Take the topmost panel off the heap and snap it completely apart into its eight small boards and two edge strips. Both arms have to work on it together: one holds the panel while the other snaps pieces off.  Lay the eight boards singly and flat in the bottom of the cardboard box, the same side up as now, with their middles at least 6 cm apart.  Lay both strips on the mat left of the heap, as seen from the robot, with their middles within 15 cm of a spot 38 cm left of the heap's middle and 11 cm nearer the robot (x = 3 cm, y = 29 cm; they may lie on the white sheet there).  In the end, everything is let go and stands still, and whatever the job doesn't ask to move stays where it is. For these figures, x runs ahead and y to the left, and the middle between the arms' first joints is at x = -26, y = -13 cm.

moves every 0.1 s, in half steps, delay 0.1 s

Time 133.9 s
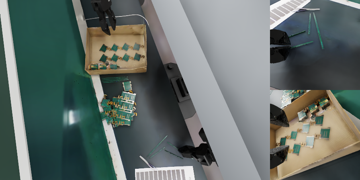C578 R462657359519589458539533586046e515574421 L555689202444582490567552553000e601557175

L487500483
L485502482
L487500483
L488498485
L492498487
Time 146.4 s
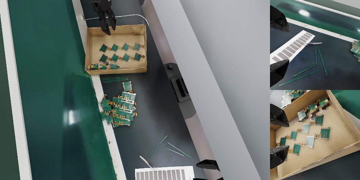C578 R462657359519589458539533586046e515574421 L560655188428568485554568549068e586529179

done
